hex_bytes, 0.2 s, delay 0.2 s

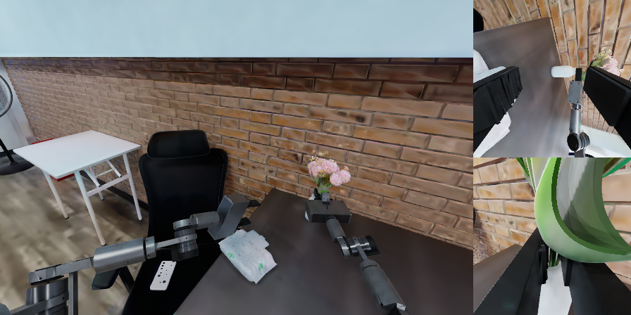R 357 524 736, 9 0 100, 100 -4 -9, 11. L 54 510 594, 65 41 64, 42 -90 16, 72. Base. Camera 669, 0 43 90, 100 0 0

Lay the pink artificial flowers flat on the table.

9237D981080381480CEEA800800800800800800010800800800
